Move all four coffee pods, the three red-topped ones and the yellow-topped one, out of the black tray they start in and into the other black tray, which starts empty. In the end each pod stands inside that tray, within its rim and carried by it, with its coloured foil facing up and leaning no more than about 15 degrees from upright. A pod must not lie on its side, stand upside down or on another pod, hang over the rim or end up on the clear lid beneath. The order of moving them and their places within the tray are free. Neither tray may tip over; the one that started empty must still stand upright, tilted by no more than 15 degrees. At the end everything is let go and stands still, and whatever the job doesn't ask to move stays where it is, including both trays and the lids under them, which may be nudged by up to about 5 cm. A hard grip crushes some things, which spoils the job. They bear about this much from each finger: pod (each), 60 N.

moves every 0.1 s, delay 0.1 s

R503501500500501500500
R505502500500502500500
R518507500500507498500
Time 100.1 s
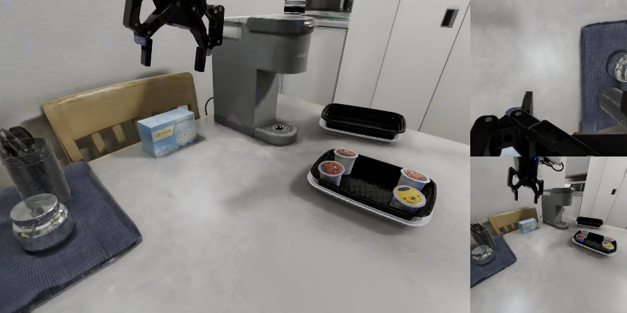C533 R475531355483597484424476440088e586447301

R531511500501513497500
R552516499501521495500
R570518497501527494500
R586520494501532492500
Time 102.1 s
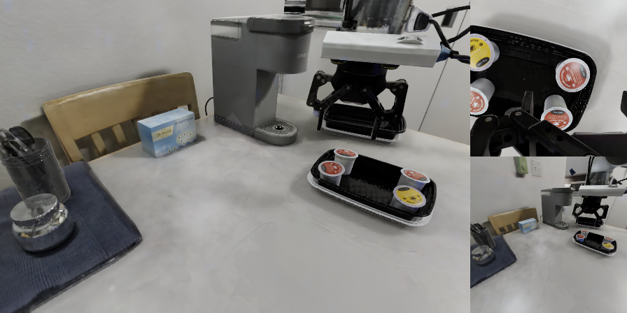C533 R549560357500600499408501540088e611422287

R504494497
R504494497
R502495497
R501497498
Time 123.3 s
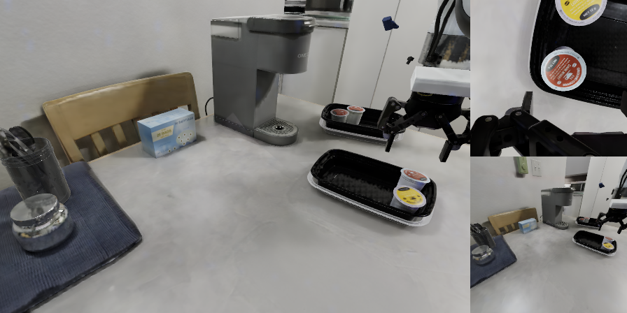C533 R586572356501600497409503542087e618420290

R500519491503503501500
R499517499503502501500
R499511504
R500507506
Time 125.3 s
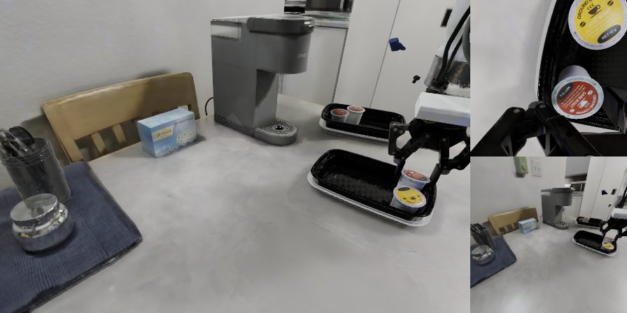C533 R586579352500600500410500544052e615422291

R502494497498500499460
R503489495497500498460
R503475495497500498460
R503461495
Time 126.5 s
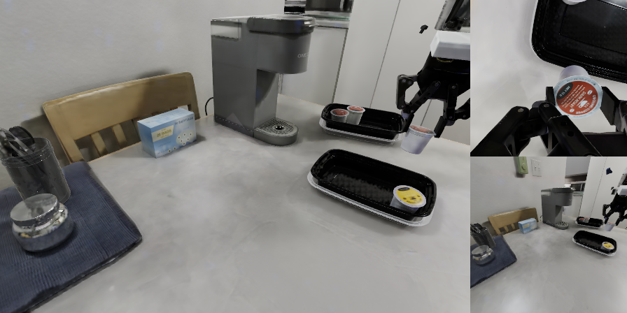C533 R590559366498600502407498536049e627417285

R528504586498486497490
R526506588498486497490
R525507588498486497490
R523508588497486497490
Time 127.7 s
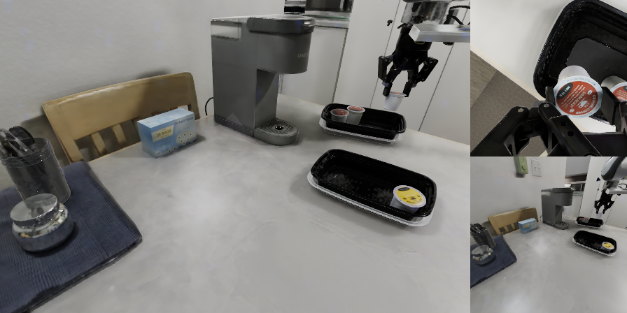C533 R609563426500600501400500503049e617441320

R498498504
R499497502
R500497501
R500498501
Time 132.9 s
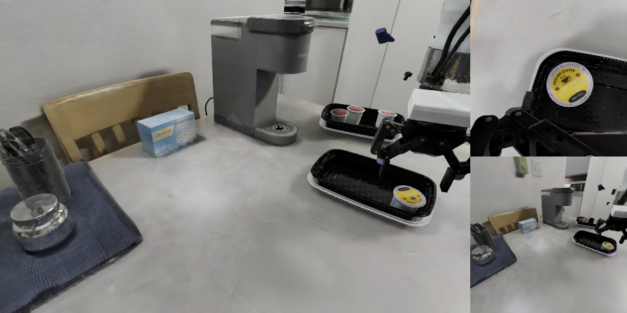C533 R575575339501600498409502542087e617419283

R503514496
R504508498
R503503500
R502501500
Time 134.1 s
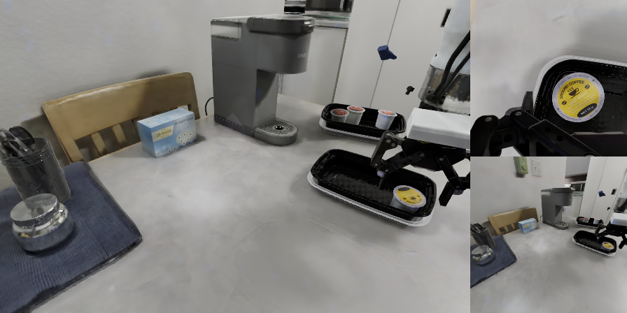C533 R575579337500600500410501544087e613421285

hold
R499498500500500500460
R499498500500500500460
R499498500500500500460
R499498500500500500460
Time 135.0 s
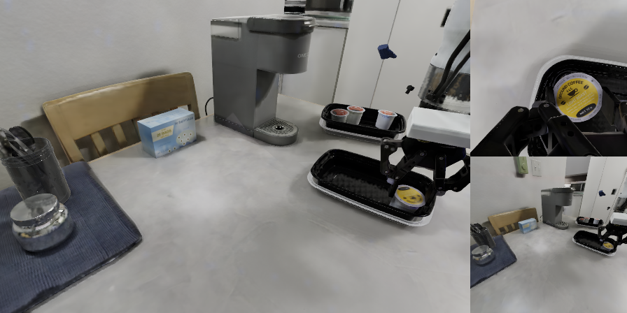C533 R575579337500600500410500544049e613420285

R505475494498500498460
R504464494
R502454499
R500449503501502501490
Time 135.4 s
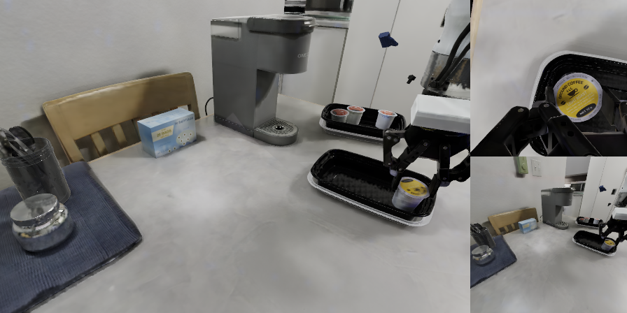C533 R575573338501600499409502542049e618418282

R504458516
R509468527
R517483547499501499490
R521493566
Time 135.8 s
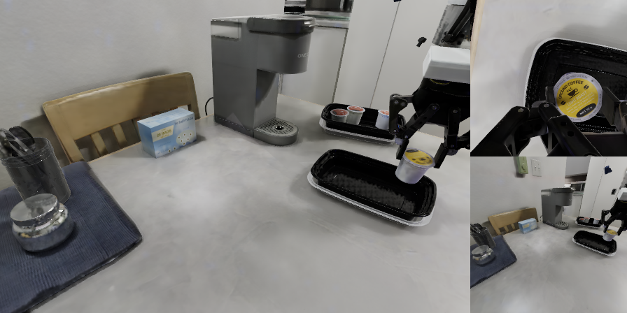C533 R575561342498600500410498543049e629415278

R524499582499498497490
R524505591499498497490
R523509595499497496490
R521512596499497495490
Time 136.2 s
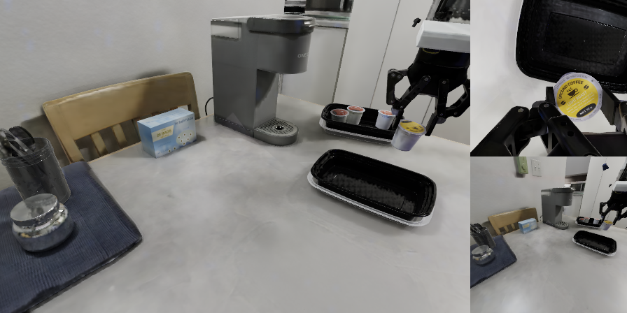C533 R582557364496600501410496543049e626416283

R520514597498497495490
R519515597498497496490
R518517595498497496490
R516519592498497497490
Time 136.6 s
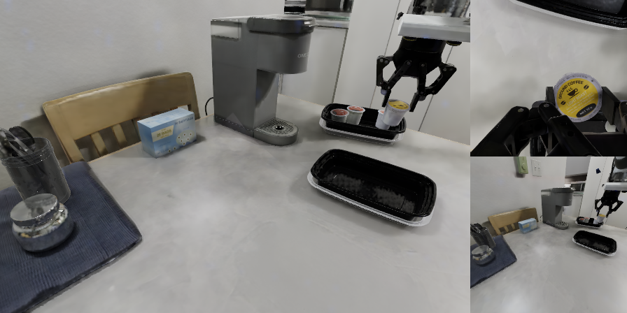C533 R589556390498600502409497541049e617423295

R511521578497497497490
R507522566497497498490
R501522546497497498490
R498520530498498499490
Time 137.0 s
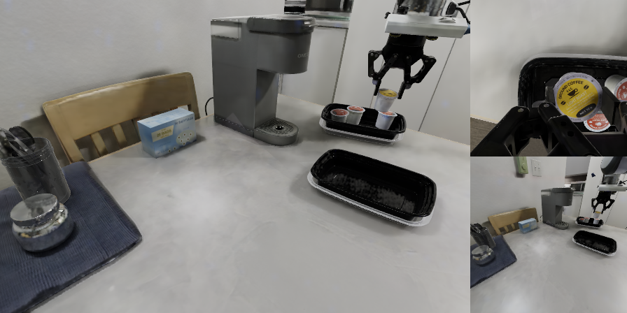C533 R595558411499600502408499539049e612432308

R495517517498499499490
R495513509
R495511505
R497510503
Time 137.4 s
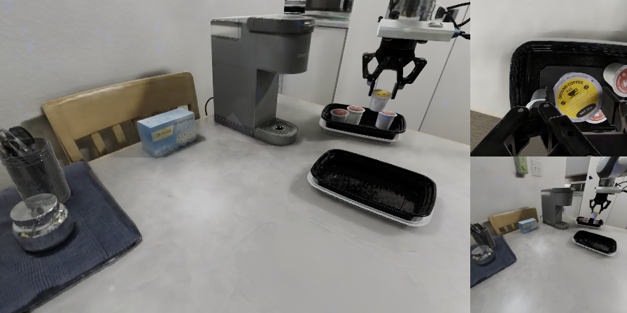C533 R595560417500600502408499538049e610437312

R497510502
R498510502
R498509503
R499507503
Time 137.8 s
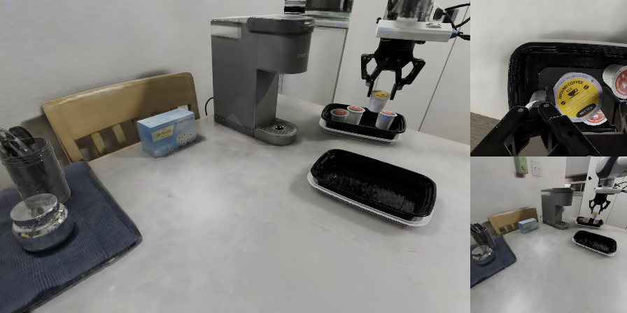C533 R594561417500600501408500539049e610438313

R499504502
hold
hold
R500498499
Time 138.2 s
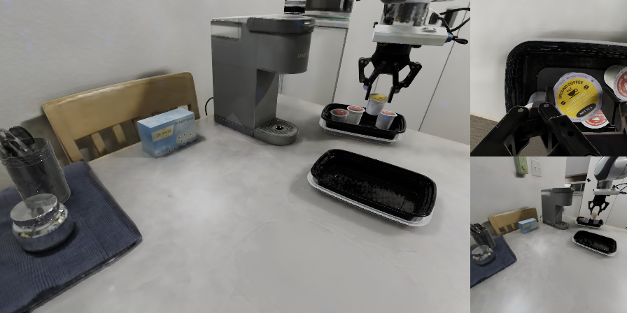C533 R594563418501600500408501538049e609439314

R501498499
R501498498
R501499498
R500499498
R500499498
R500499498
R500499498
R499505503502500501490
R498512508504500501490
R500523508504500501490
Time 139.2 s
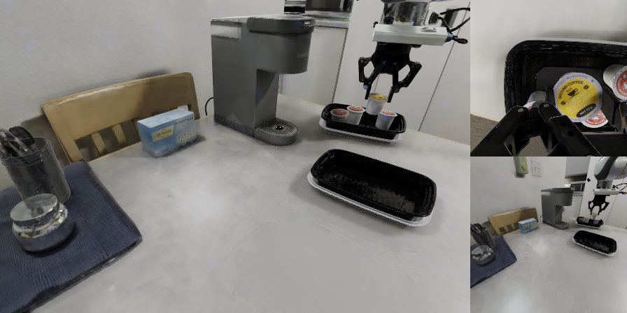C533 R594563418500600500408500538049e609440315

R502533507503500500490
R504538505
R504538505
R502530506
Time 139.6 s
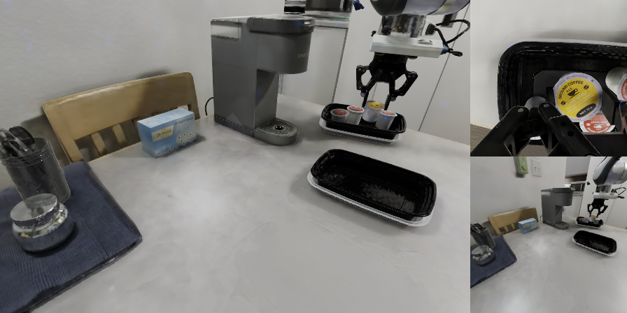C533 R593570418499600501408499538049e608442317

R501522507
R502515503501499499490
R503511498499499499490
R503508499
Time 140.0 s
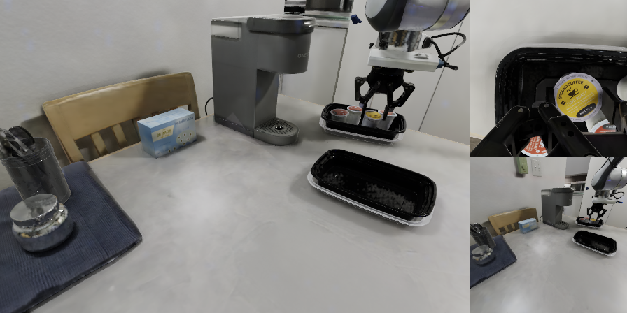C533 R594576417499600500408499538049e607445319

R503507500
R502506501500500499539
R502505501500500499539
R502501498499500498539
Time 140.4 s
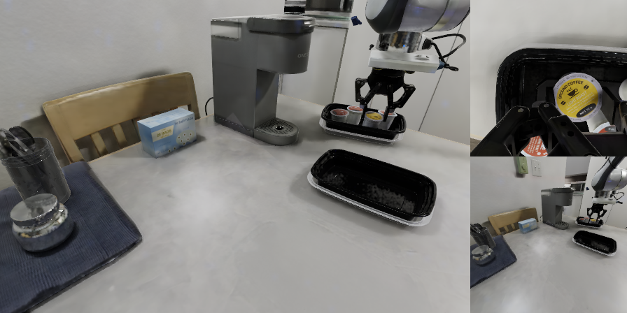C533 R594576417499600500407500538053e607445319

R503497495497500498530
R503485496498500498521
R503473498499500498512
R503458505501500498500
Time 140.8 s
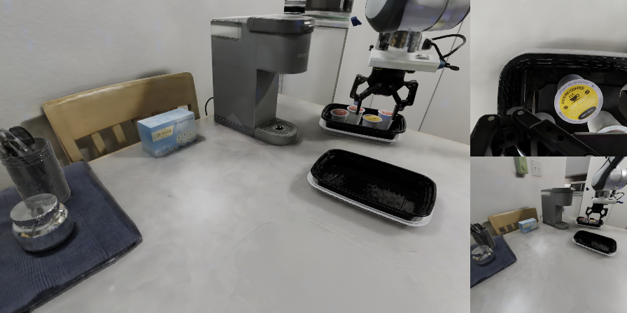C533 R594576416499600498407500538086e608444319

R503447509502500498500
R504444511502500498500
R505445511502501497500
R507454513501501497500
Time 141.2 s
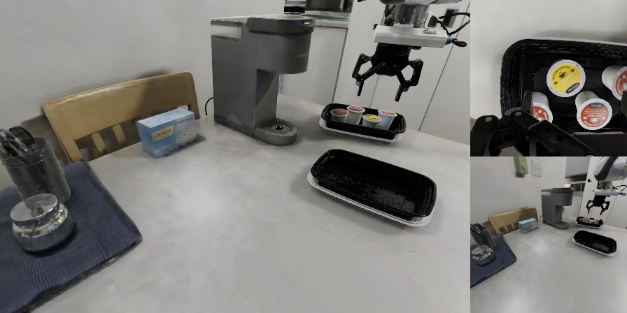C533 R594562419497600499407498537087e610440316

R508462514500502496500
R508476517500502495500
R508486519500502495500
R508495520500502495500
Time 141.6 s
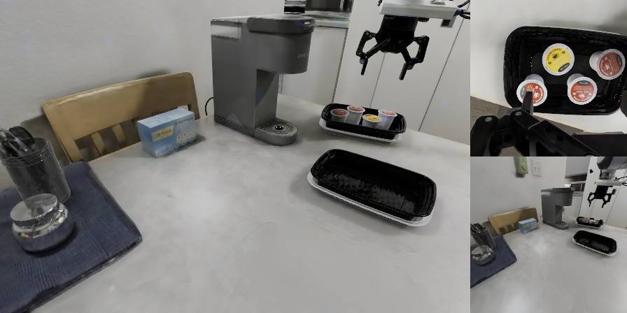C533 R594551423496600499407497536087e612437314

R509500522500503495500
R509504521500502495500
R508505520500502495500
R505505516500502495500
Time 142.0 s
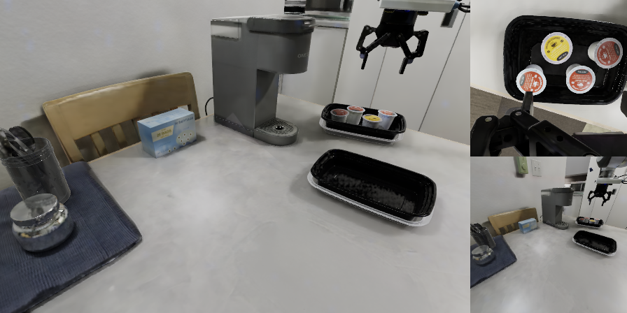C533 R595549427497600499407497536087e612439316

R504504513501502496500
R503504509501502496500
R503503507501502496500
R503503506500502496500
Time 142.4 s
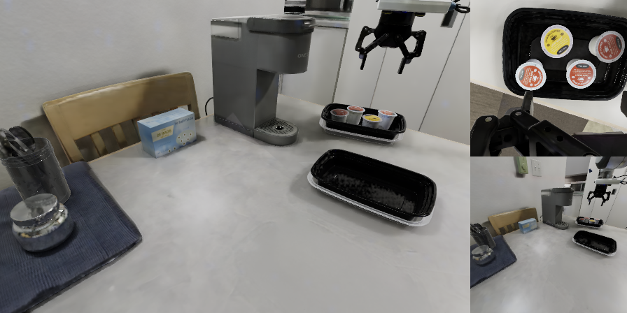C533 R596550429497600499407498536087e612441318

R503502506500502496500
R503502506500502497500
R503502504
R503501502
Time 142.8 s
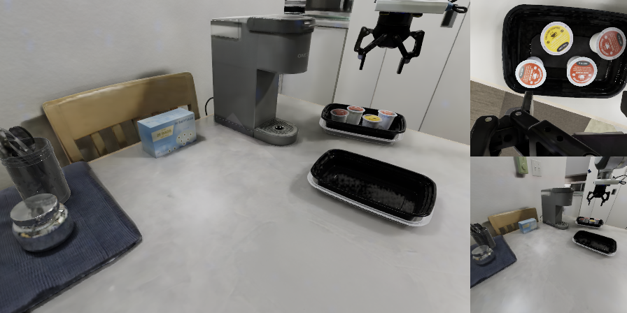C533 R596550430499600499407500537087e611442318

R502500500
hold
hold
hold
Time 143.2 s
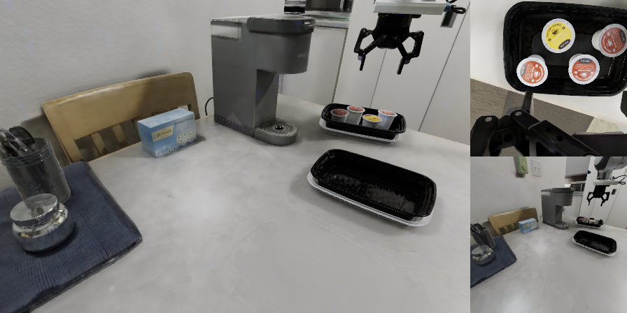C533 R596550431500600499408501538087e611443319

hold
hold
hold
hold
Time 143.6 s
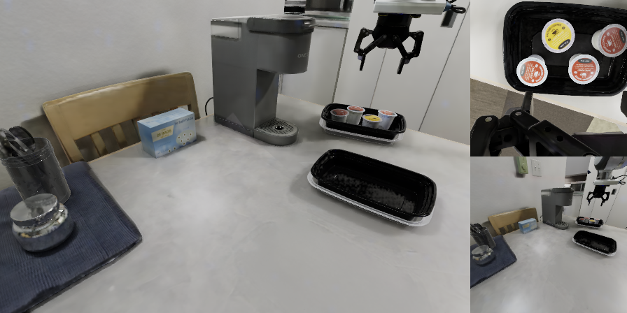C533 R596550431500600499408501538087e611443319

hold
hold
hold
hold
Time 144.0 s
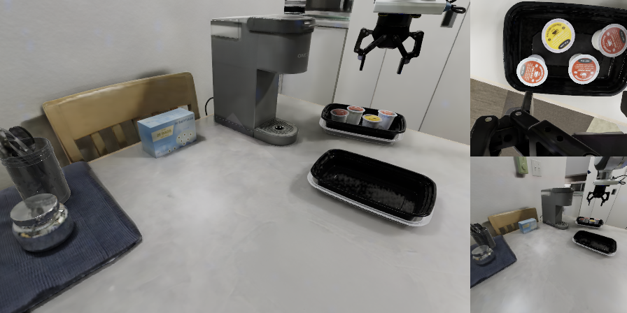C533 R596550431500600499408501538087e611443319

hold
hold
hold
hold
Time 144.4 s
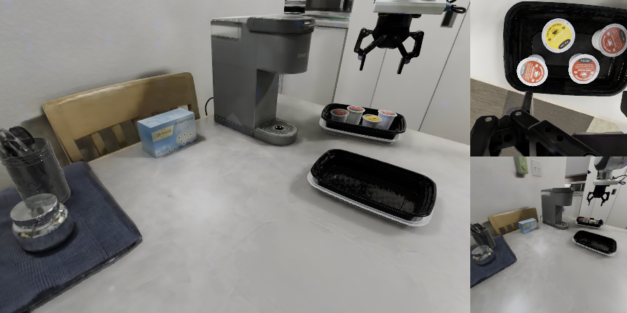C533 R597550431500600499408501538087e611443319

done
